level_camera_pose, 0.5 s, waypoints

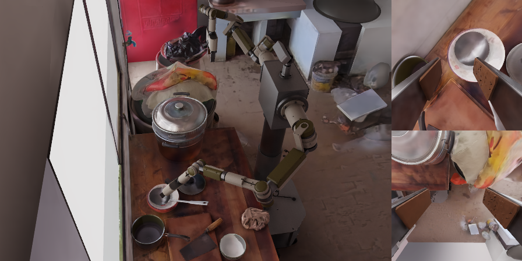R 100 1372 2089, 0 100 0, -17 0 99, 84. L -170 1750 1287, -51 84 17, 61 21 77, 49. Camera 1932, 0 70 72, 100 0 0
R525843772500600500483500599084 L458938572449584517561521577049

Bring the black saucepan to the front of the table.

L452953543454586523561512579048
